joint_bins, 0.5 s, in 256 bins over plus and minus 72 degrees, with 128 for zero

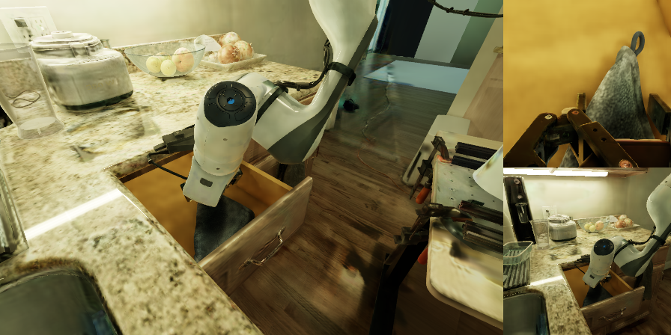R joints 12 55 28 -93 -78 133 -64, 611 353 -149, 43 -24 -87, -46 -89 2, 63. Camera 276 675 261, 44 -68 -59, -84 -54 0

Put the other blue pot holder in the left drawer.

128 128 128 128 128 128 128 218
